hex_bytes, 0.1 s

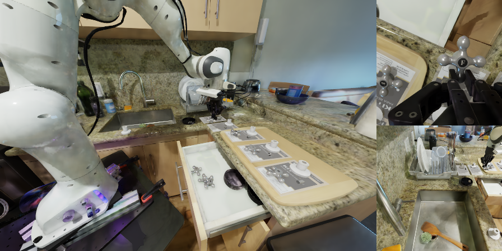R 151 273 625, -2 100 0, -60 -1 80, 15. Camera 534, -1 46 89, 100 2 0

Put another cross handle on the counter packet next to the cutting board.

7508397FE8047FF830FFD
